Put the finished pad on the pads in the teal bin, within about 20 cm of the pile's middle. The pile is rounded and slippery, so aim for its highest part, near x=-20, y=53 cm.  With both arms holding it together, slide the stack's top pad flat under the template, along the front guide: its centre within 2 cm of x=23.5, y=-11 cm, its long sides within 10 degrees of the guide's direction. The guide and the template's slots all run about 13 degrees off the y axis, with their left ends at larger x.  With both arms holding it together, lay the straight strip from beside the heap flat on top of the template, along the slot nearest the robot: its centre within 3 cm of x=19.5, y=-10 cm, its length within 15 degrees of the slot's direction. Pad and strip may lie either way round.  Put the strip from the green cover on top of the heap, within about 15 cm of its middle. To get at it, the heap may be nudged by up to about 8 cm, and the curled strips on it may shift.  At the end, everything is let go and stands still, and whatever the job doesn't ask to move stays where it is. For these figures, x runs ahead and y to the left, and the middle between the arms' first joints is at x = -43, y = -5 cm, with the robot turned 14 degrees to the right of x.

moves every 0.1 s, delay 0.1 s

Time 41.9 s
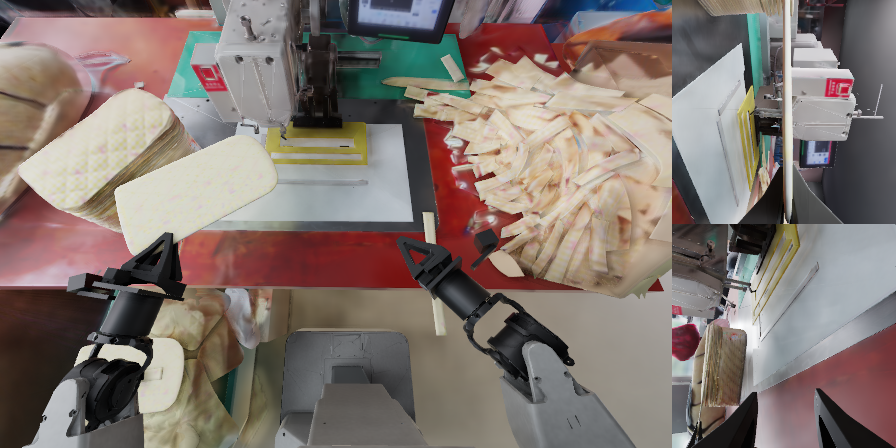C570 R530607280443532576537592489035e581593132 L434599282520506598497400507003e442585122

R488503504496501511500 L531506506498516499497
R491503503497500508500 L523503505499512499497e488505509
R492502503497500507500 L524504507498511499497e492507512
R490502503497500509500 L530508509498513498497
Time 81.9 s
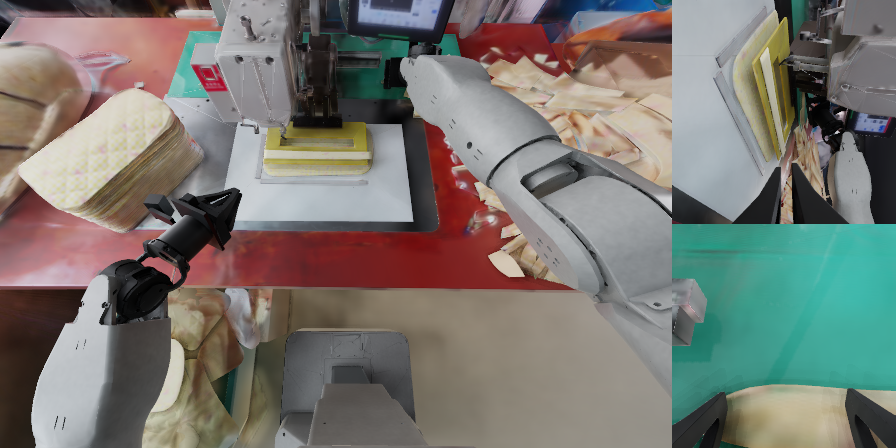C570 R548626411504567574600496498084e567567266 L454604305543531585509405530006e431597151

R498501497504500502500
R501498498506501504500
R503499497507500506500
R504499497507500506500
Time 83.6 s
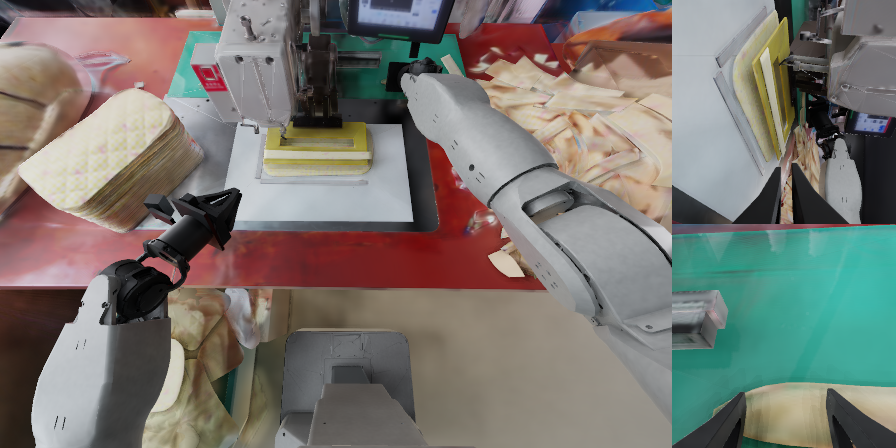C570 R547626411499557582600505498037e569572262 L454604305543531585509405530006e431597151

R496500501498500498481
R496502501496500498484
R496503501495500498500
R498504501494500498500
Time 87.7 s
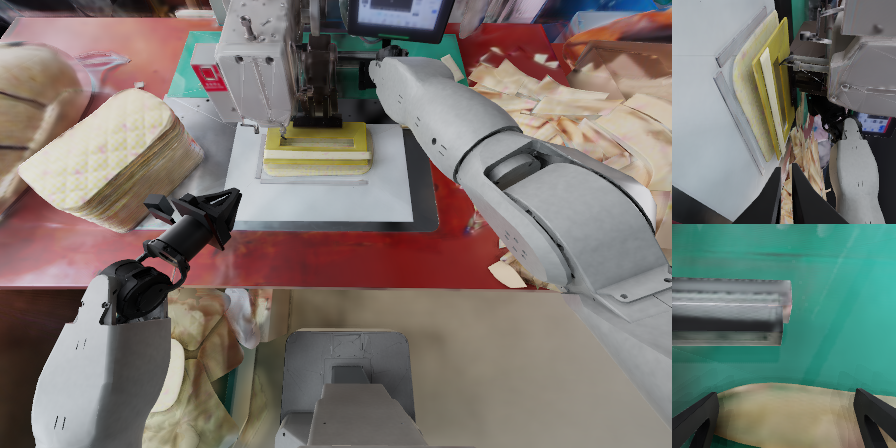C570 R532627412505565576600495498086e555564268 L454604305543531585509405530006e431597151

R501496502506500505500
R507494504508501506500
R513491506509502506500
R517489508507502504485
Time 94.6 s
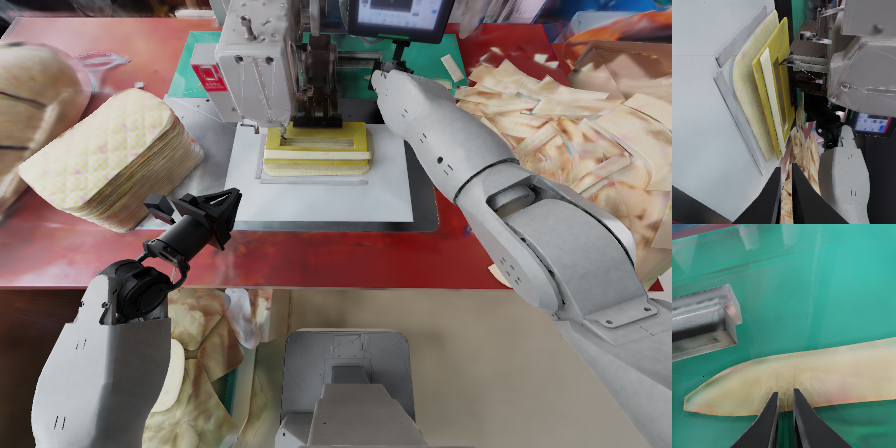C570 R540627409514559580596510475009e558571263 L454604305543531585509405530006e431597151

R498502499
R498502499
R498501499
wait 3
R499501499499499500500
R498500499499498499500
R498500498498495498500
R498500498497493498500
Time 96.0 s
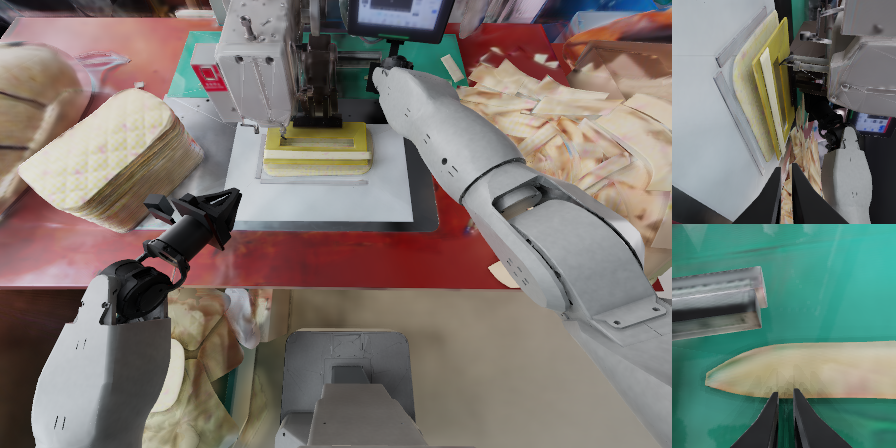C570 R536627407506564577599505488009e560571262 L454604305543531585509405530006e431597151

hold
hold
hold
hold
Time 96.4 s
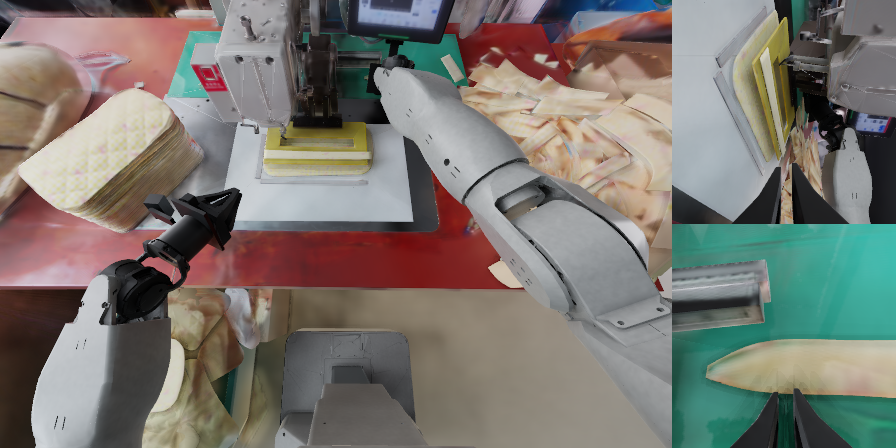C570 R536627407506564576599504489009e561571262 L454604305543531585509405530006e431597151

hold
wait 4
R500502500500501500500
R500503500
R500505500500503501500
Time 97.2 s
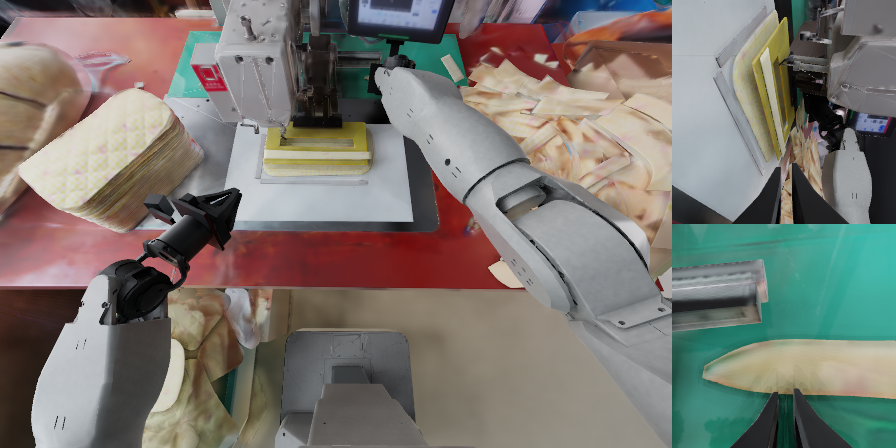C570 R537628407506565576599503489009e561571263 L454604305543531585509405530006e431597151

R501506500500504501500
R500507499500504500500
R500507499500503500500
R501505499501503500500
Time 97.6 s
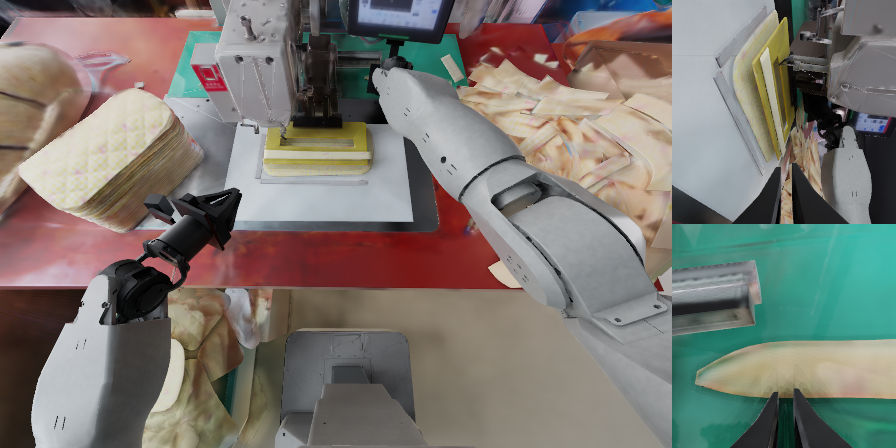C570 R537628408510563577599503485009e559570263 L454604305543531585509405530006e431597151

R501505498502504500500
R502505497504505500500
R502505497505506499500
R500505495504505499500
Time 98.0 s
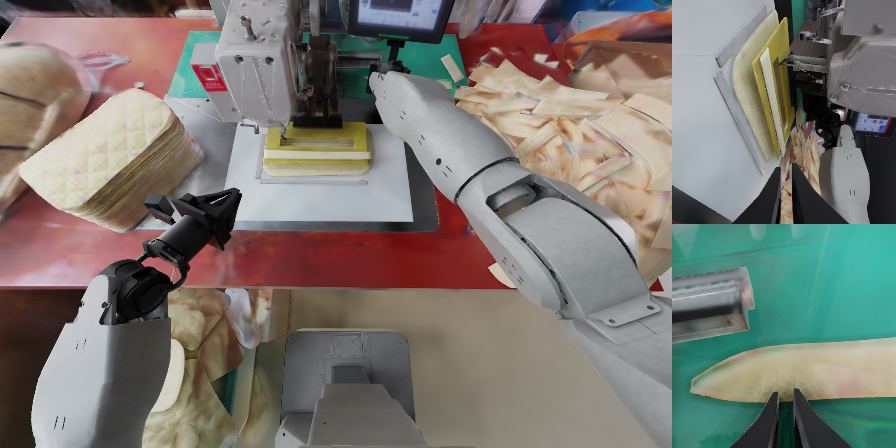C570 R538628408515558580598504479009e558571262 L454604305543531585509405530006e431597151

R500505494503504499500
R500506492502503500500
R501506490
R501506491e510507494
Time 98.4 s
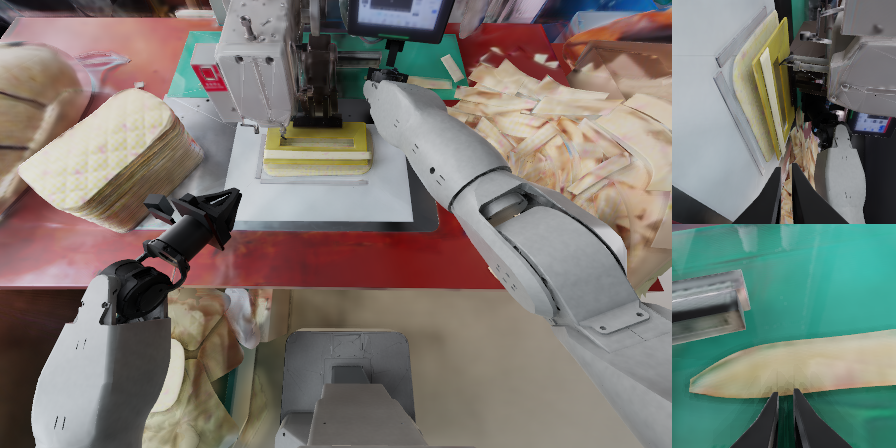C570 R538628406518555581597504476009e558573260 L454604305543531585509405530006e431597151

R501506491e511507494
R505504492
R504505493
R502506494
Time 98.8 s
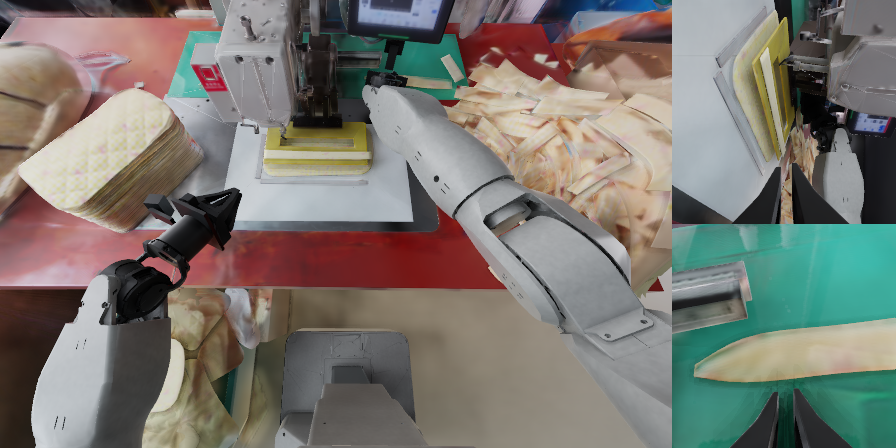C570 R537628404518555581597503476009e560575259 L454604305543531585509405530006e431597151

R502505495
R501505495
R502506496
R502505497
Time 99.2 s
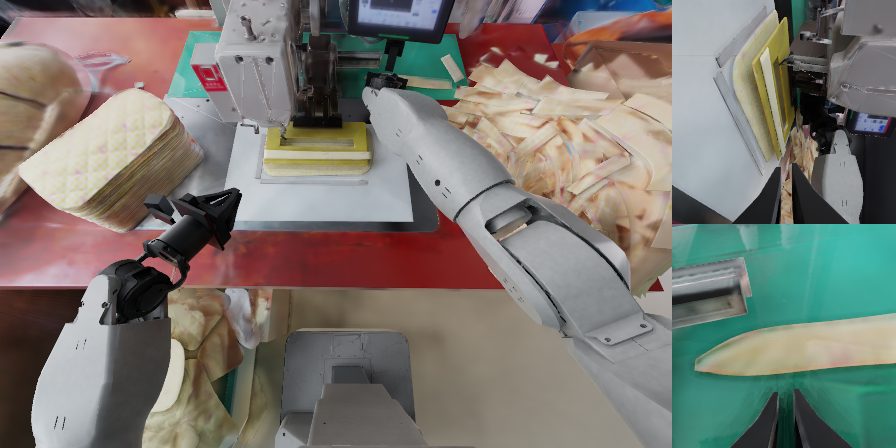C570 R537628403518555581597503476009e561576258 L454604305543531585509405530006e431597151

R502505498
R502505498
R501504498
R501504498
R501504498
R501504498
R501503498
R501503498
R501503498
R501503499
R501502499
R501502499
R501502499
R501502499
R501502499
R501502499
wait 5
R500501497
R500500495500501501500
R500500490499502501500
R499499486499502501500
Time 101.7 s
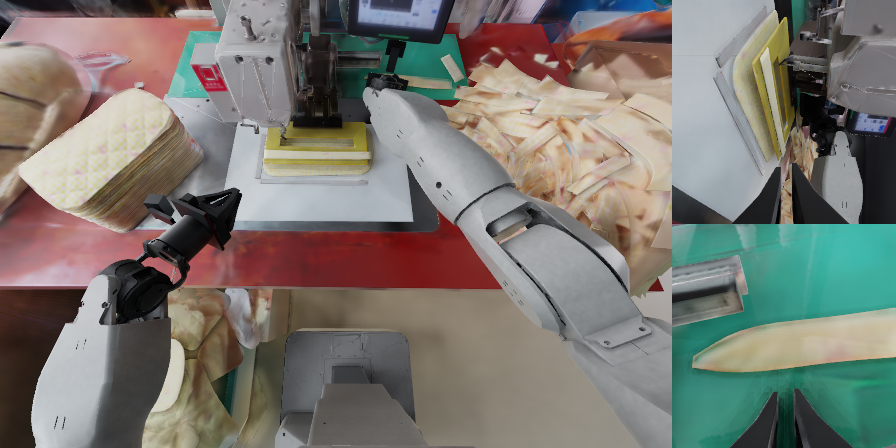C570 R538628401519556581596505474010e562578256 L454604305543531585509405530006e431597151

R498499482
R497498482500501501500
R497497484
R496497486
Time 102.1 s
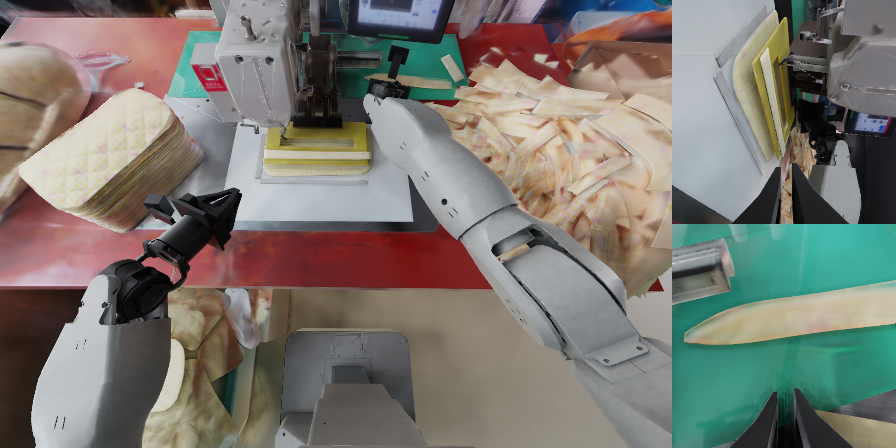C570 R539628395521557579596505471010e565583251 L454604305543531585509405530006e431597151

R498497492
R501495499
R505494505
R508494507
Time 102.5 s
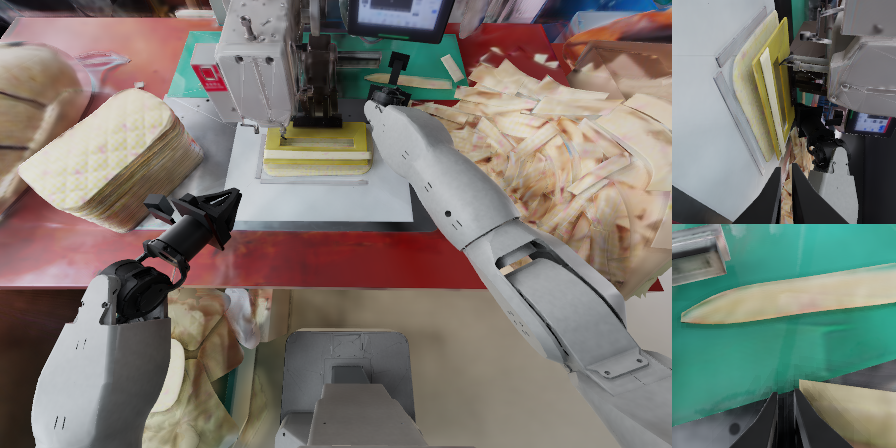C570 R539628392520558579596505472010e566585248 L454604305543531585509405530006e431597151

R510494510
R513494512e499496505
R500500500500500500500
R500500500500500500500
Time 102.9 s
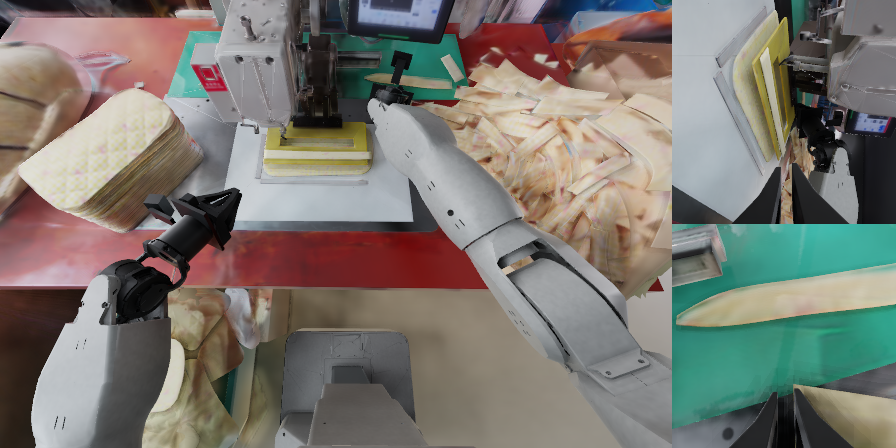C570 R540628391521559578595505471010e566585248 L454604305543531585509405530006e431597151

R498497504
R494497500
R494497500
R495497500
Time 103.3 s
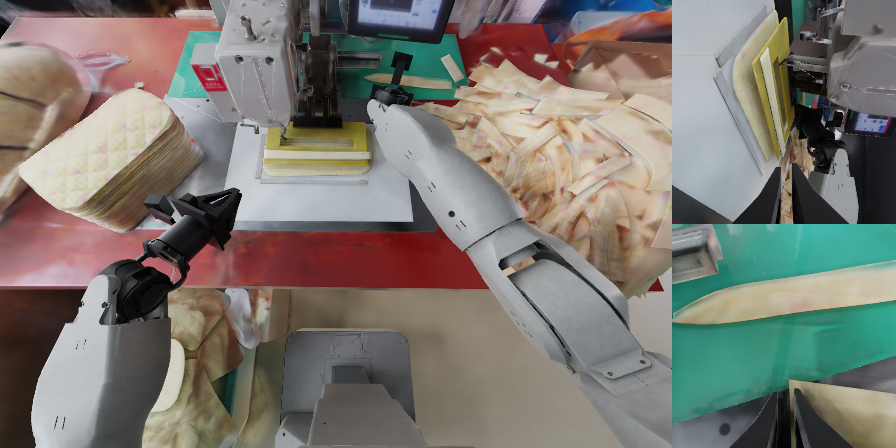C570 R540628391520559578596505471010e567585247 L454604305543531585509405530006e431597151

R494497501
R495497501
R494495501
R494493501
R493490500
R493486500
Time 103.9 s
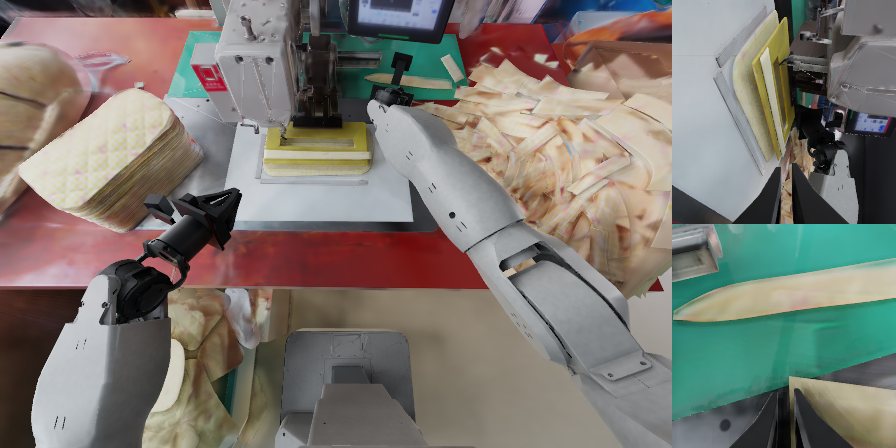C570 R540628390520559578596505471010e568586246 L454604305543531585509405530006e431597151

R493483495501498501500
R494481492501497502500
R496481485501496503500e503513481
R499481483501496503500e503514479
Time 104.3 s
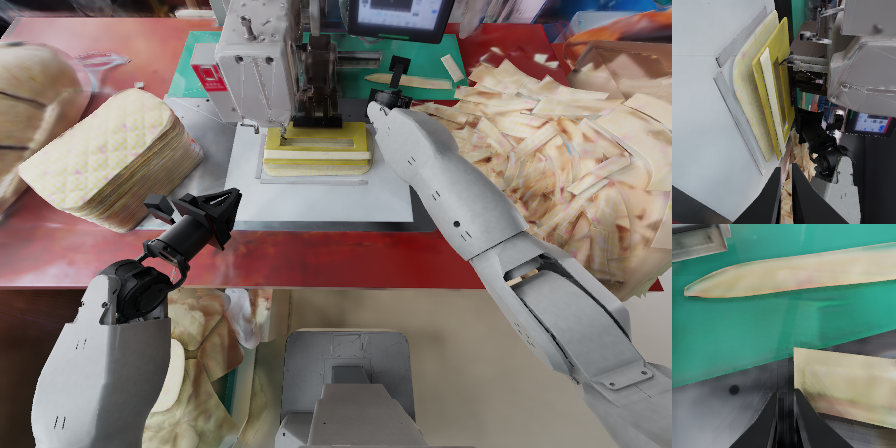C570 R539628384517564575597505474010e569589242 L454604305543531585509405530006e431597151

R496484487501497502500
R492486490501497502500
R495483494502498502500
R495481495503497502500
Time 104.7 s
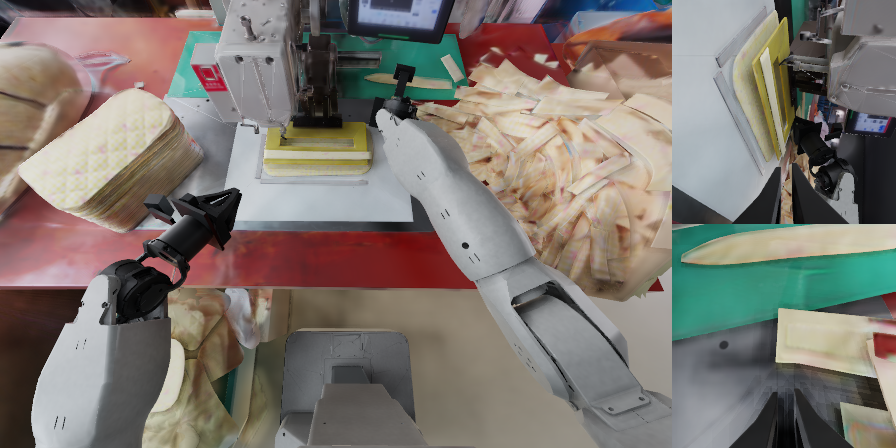C570 R537627376512567574597507479010e571593235 L454604305543531585509405530006e431597151

R500483497503498502500e497505491
R501484500503499501500e494504492
R498485502503500501500
R490484501503498502500
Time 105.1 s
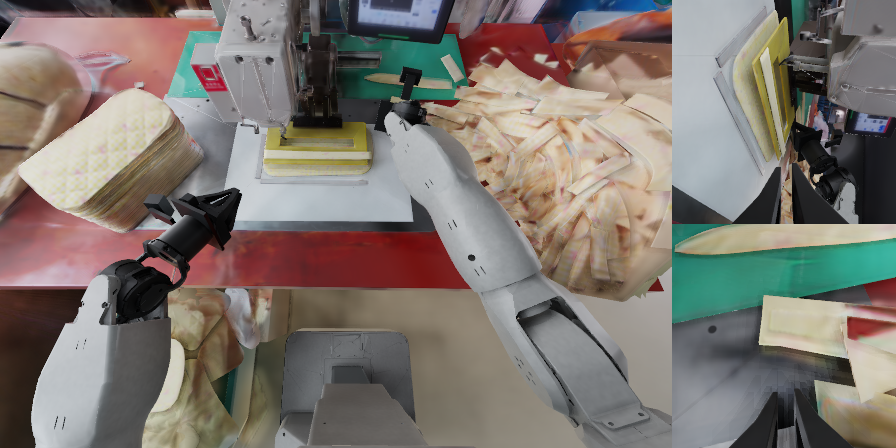C570 R541628373512568573598506479010e571595231 L454604305543531585509405530006e431597151

R491481501503498502500
R495482501503499502500
R497483504504499502500
R498483506504500501500
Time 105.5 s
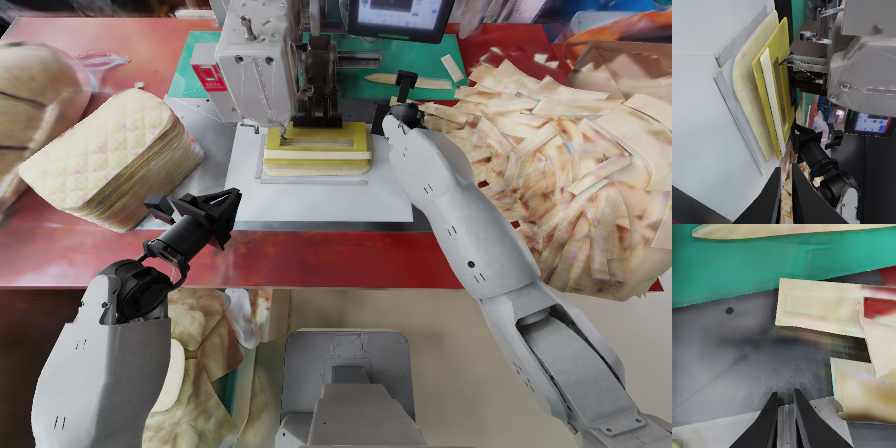C570 R538628370508569572598508481010e571596230 L454604305543531585509405530006e431597151

R499483509504500500500e495499502
R498483509504500500500e494499503
R497483509504500501500
R494483508504500501500
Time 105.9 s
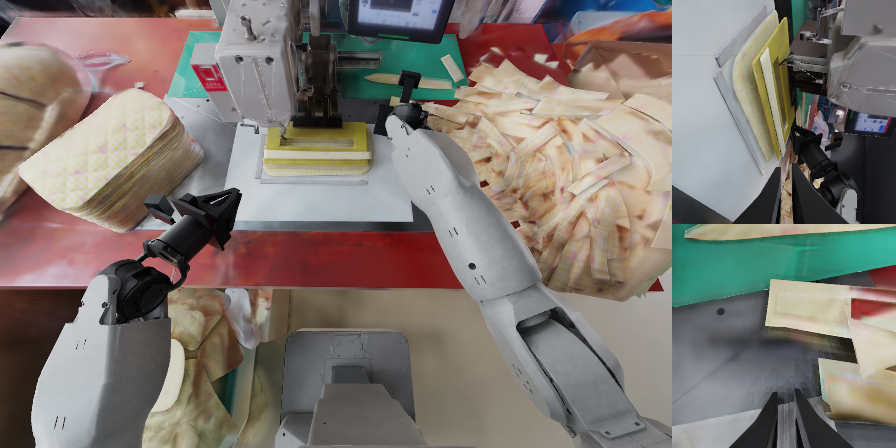C570 R539627371509569572598507481010e570596229 L454604305543531585509405530006e431597151

R496486507504500501500
R497490506
R500494504
R501497502
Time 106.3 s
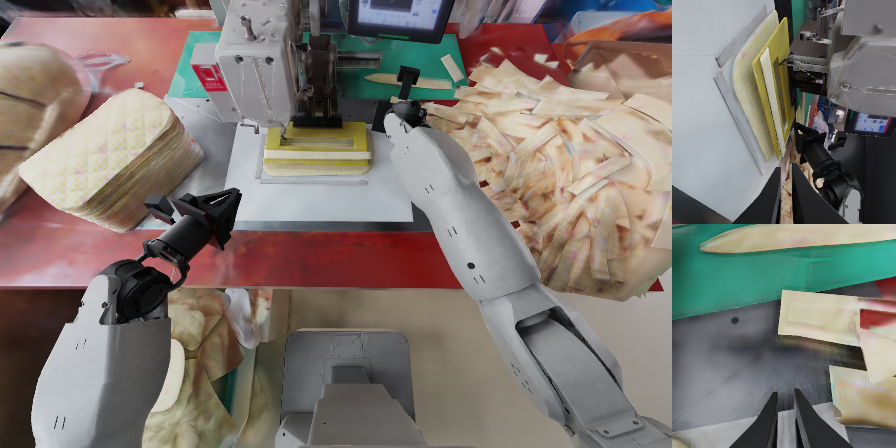C570 R538624372508567574598509482010e570596229 L454604305543531585509405530006e431597151

hold
hold
R502502500
R503504501
R507507501499501499500
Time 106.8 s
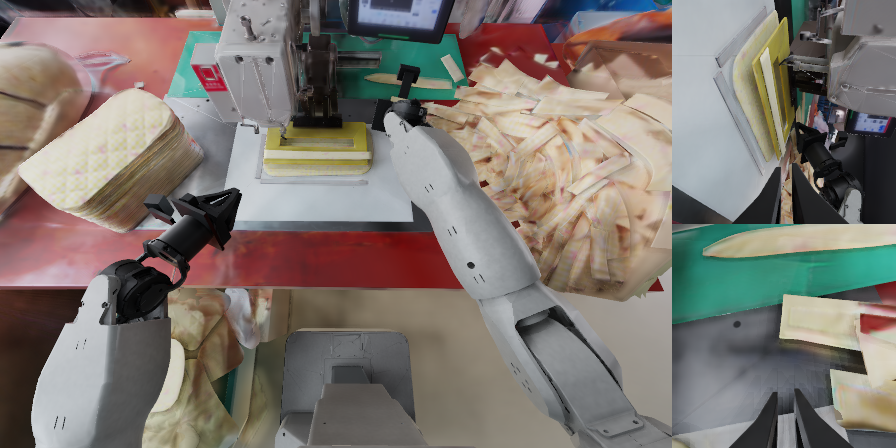C570 R538624372507566575598509482010e570596230 L454604305543531585509405530006e431597151

R510510500
R512509502
R514506503
R516504505e502499501
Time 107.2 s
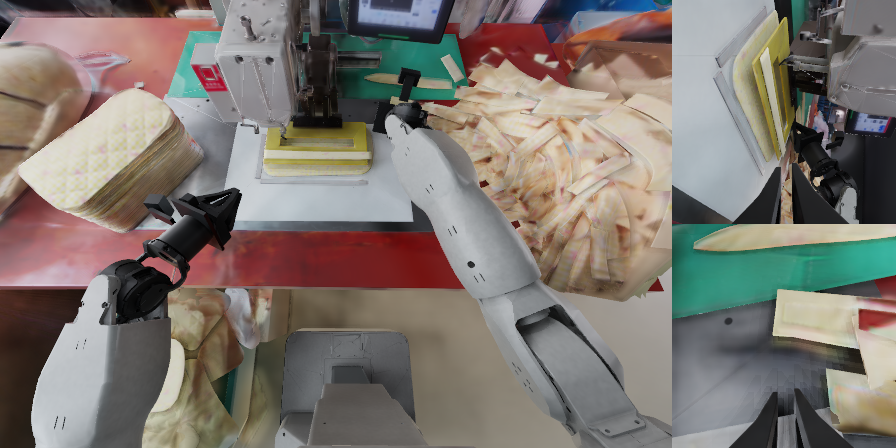C570 R540627372508567574598509482010e571596230 L454604305543531585509405530006e431597151

R516501507e502498503
R514501507
R512502507
R514502508
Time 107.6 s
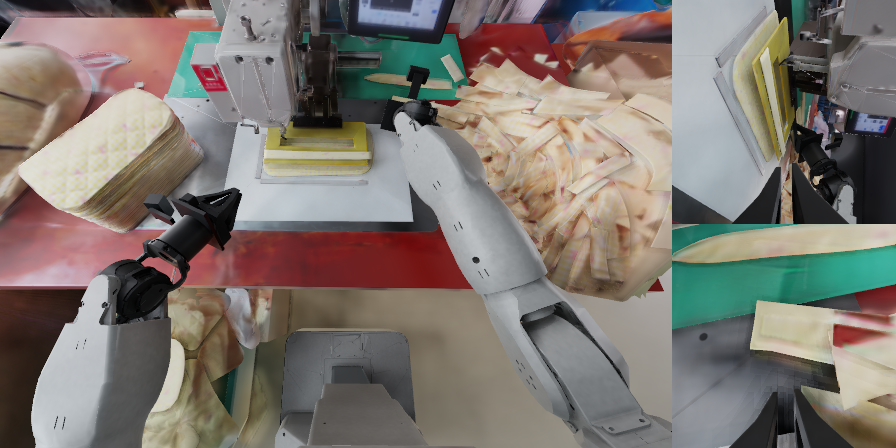C570 R544627375508566575598509482010e572595231 L454604305543531585509405530006e431597151

R517501508
R518502508
R519502508
R520502508
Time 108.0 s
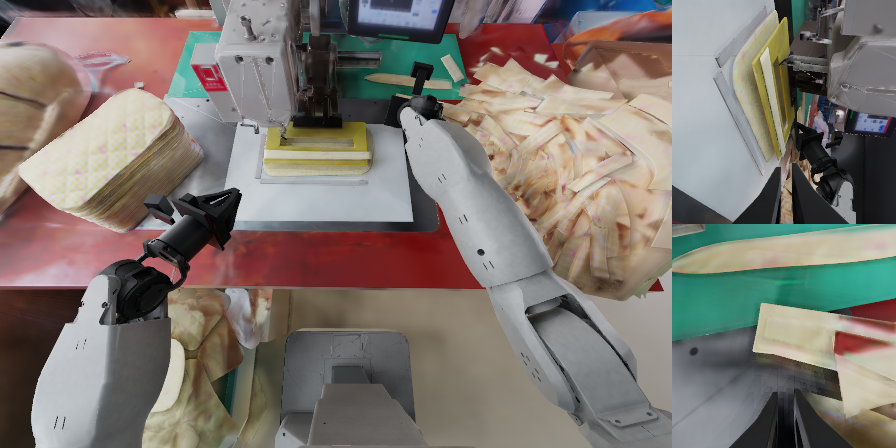C570 R548627379507566575598510482010e574594234 L454604305543531585509405530006e431597151

R520502508
R517502506
R513501504
R505498503
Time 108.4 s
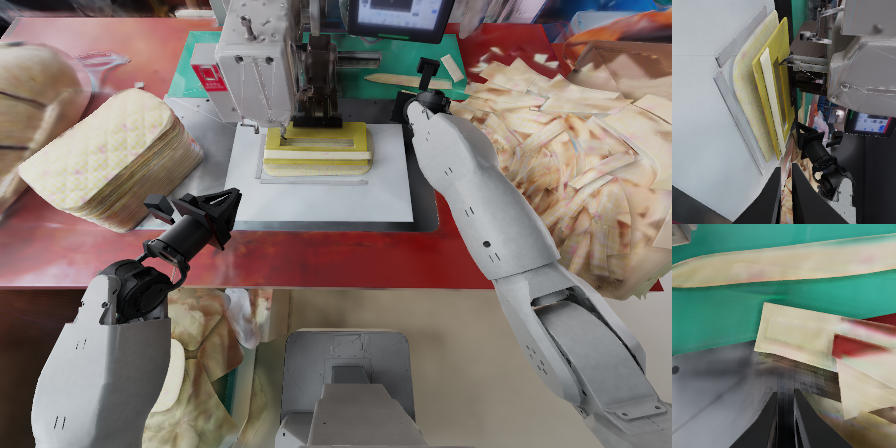C570 R551626381507566575598510482010e575593235 L454604305543531585509405530006e431597151

R498495504501500498500
R495495506502498498500e506496506
R494496507503496498500e509496506
R497498507503496498500
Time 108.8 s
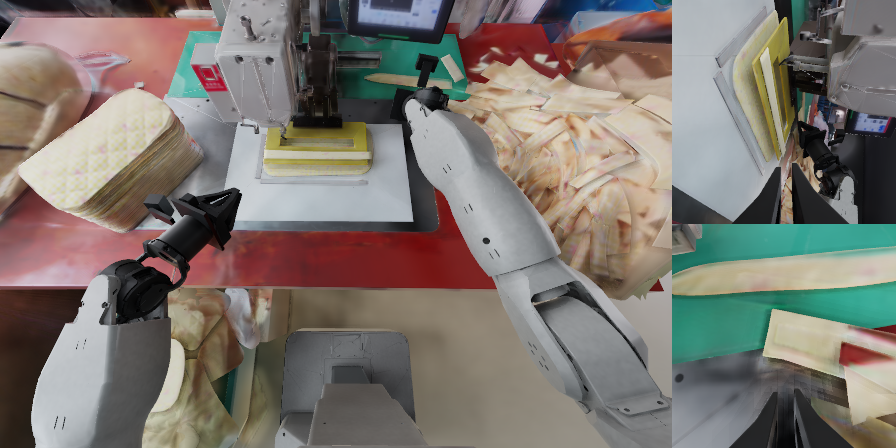C570 R547625383506564576599508486010e576592237 L454604305543531585509405530006e431597151

R502499506503498498500
R502500504
R498501504502498499500
R497500505502497498500
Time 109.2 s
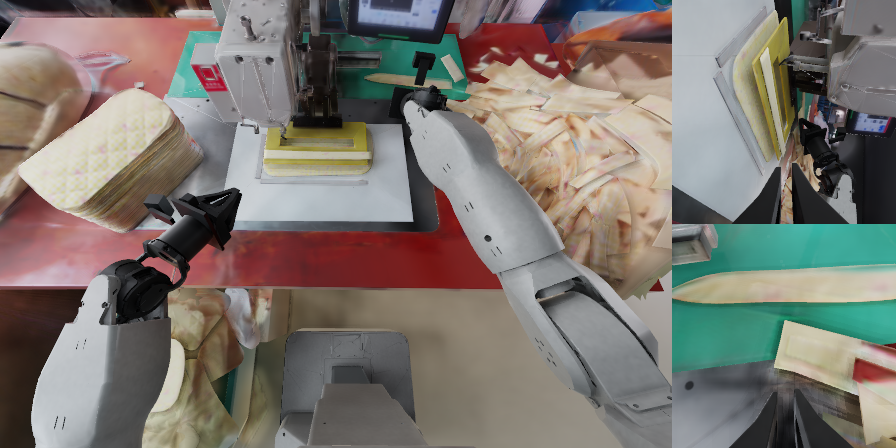C570 R548624385505561579599507488010e577591238 L454604305543531585509405530006e431597151

R498501504502497499500
R502500503
R505501501
R505501500
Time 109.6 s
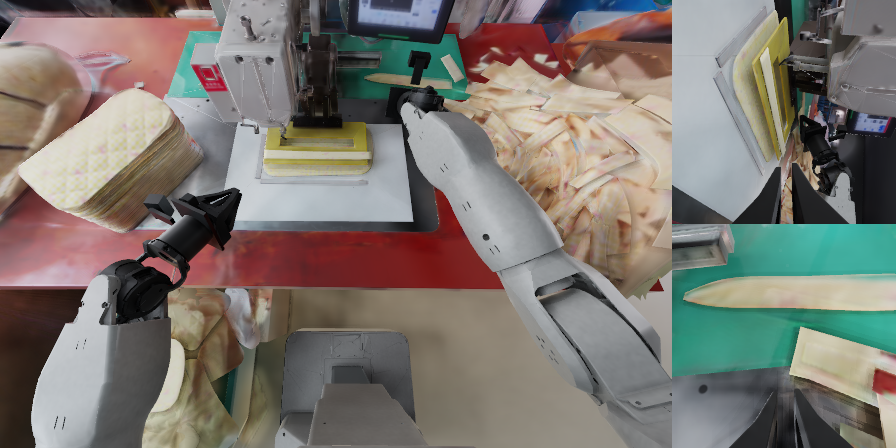C570 R546624386503560580599506491010e578590239 L454604305543531585509405530006e431597151

R503501500
R502501500
hold
hold
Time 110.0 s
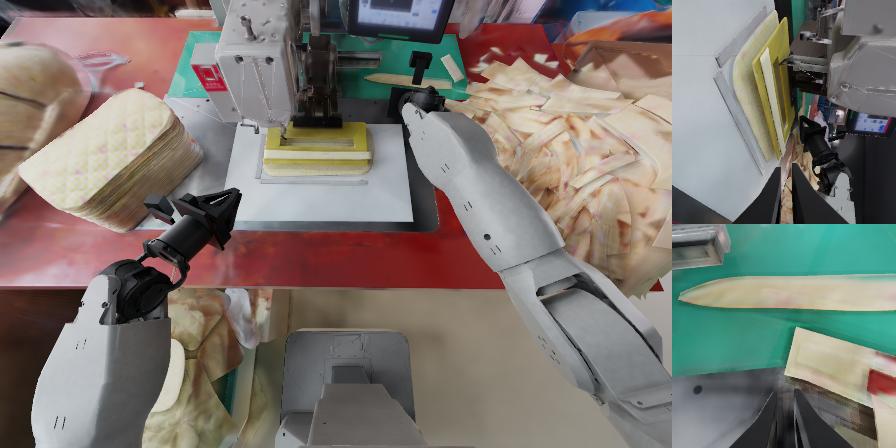C570 R547624386504560580599506491010e578590239 L454604305543531585509405530006e431597151

hold
R499501504501499499500
R497501509501498499500
R495500519503496500500
R495498527504495500500
R498497532503497500500
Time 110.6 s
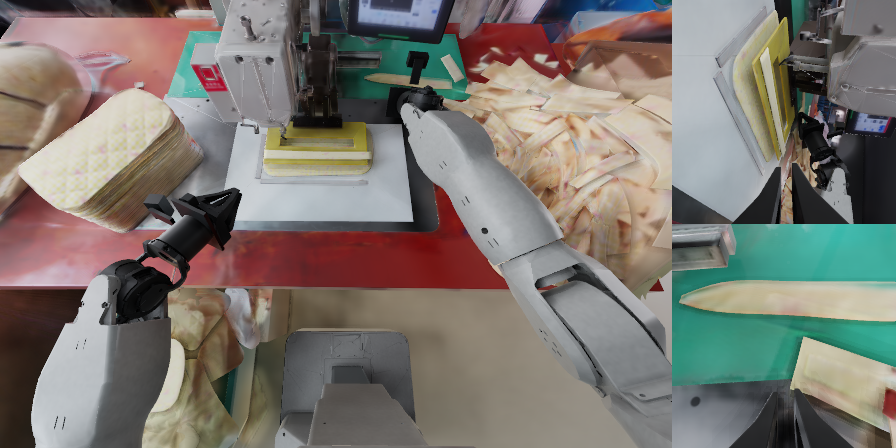C570 R546626391500558582600505496010e577587244 L454604305543531585509405530006e431597151

R500496534502499500500
R498495535
R495494535
R495495531
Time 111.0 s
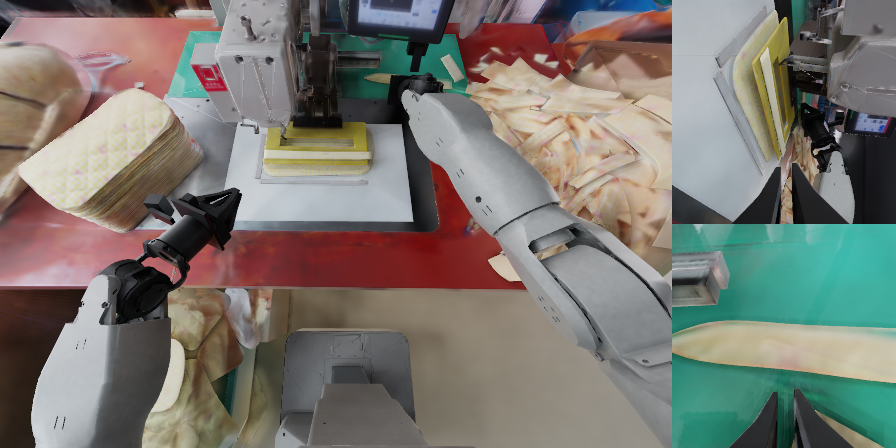C570 R548627404499557582600505497010e573579254 L454604305543531585509405530006e431597151

R496496528499500500500
R497500518496499499500
R497502510494499498500
R496503505492499497500
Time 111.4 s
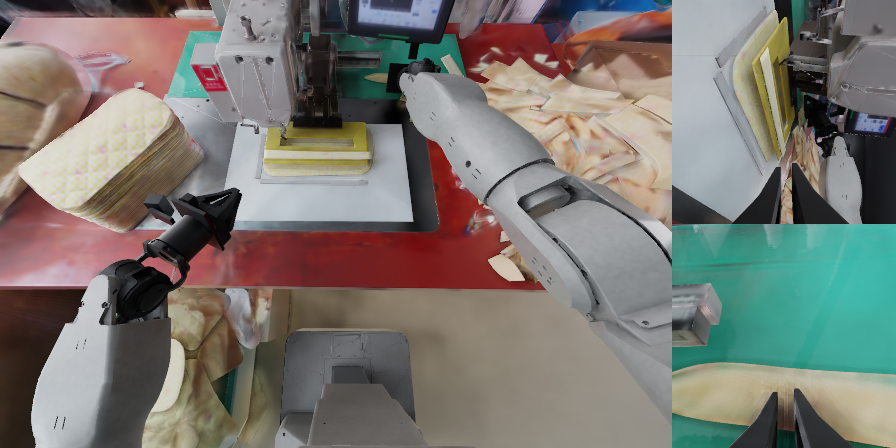C570 R548627412500561579600503497010e567569264 L454604305543531585509405530006e431597151

R497506501491500497500
R496505499493500498500
R496504499495500499500
R497505496497500499510
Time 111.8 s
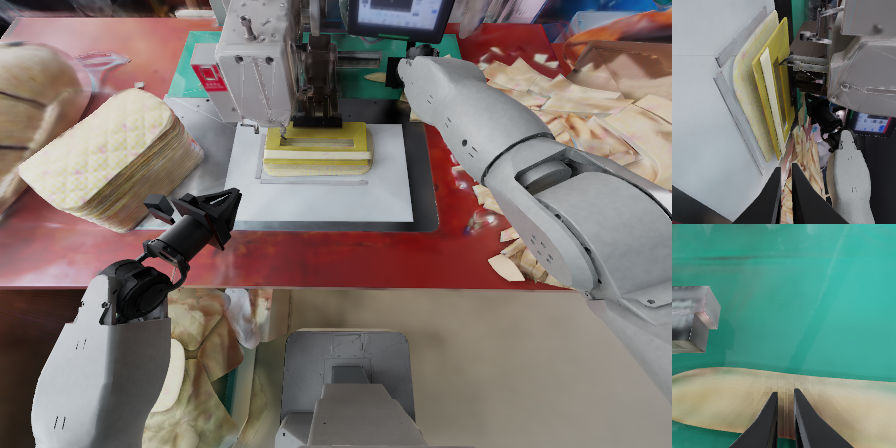C570 R547627413502567575600501497012e564565268 L454604305543531585509405530006e431597151

R497504494498499499510
R496505491499499499521
R496506489499500499516
R498505488499500498524
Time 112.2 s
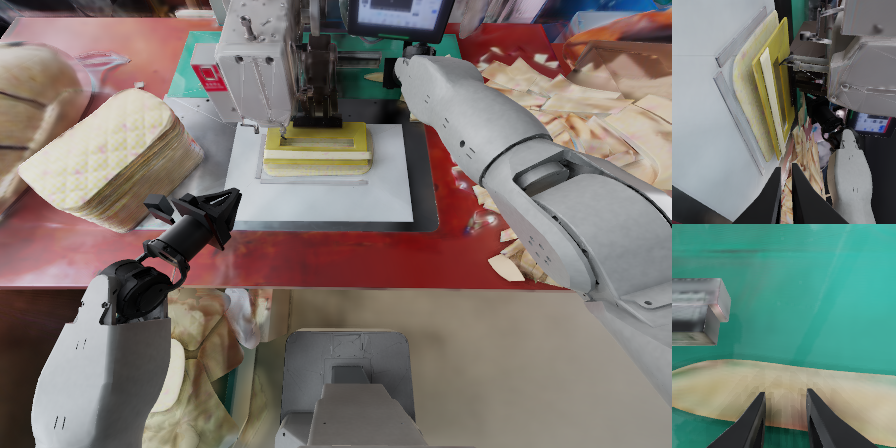C570 R546627411502567574600499498033e565566266 L454604305543531585509405530006e431597151

R497504488499500499516
R497504489499500499523
R497504490499500499516
R498503492499500500512
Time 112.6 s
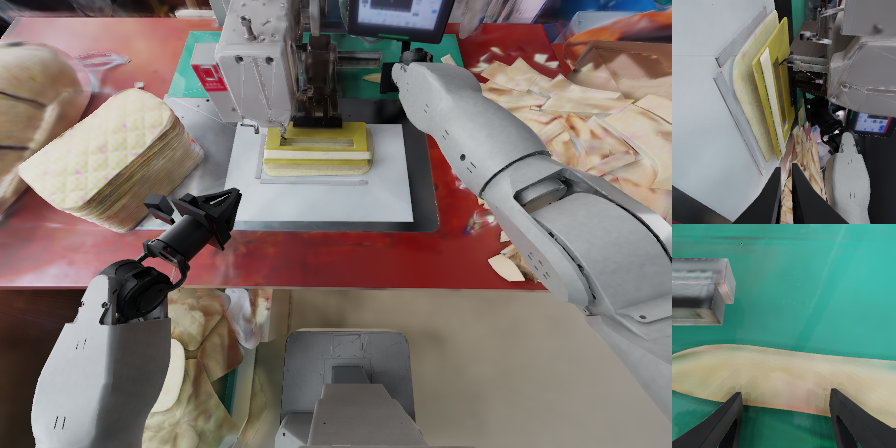C570 R545627407504567574600497498062e566570263 L454604305543531585509405530006e431597151

R499502494500500501500
R500500498501500503500
R501498500501500505500
R499497502502501506496
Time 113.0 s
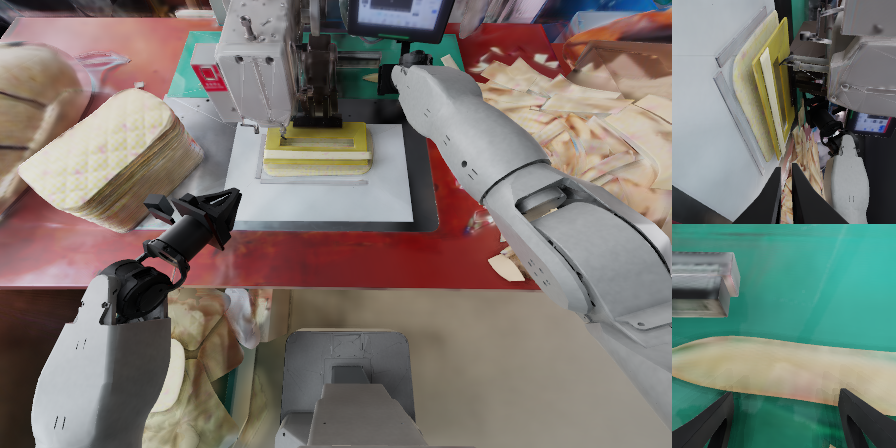C570 R544627407501567574600500498065e567572262 L454604305543531585509405530006e431597151

R499496504504502505500
R495498505504502504479
R494501505504503502482
R492502506504504501474
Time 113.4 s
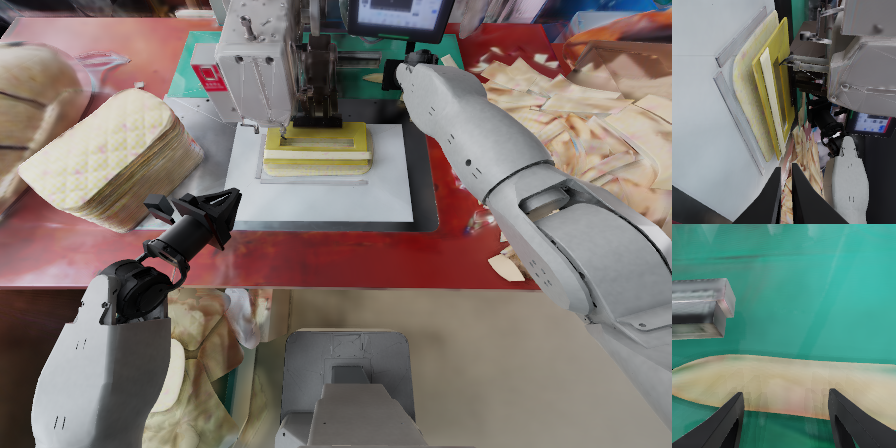C570 R545626409502563578600504495042e567572262 L454604305543531585509405530006e431597151

R490501506504504501485
R490497506503502501492
R493496506503502500485
R495496507504503500484
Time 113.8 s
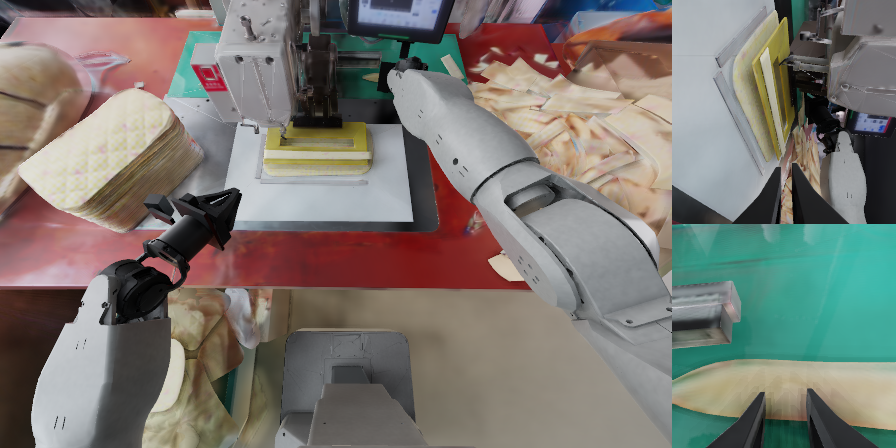C570 R543626411504559580599505491019e563570263 L454604305543531585509405530006e431597151

R496498505503503500491
R495499503
R494499503502501500500
R496498503
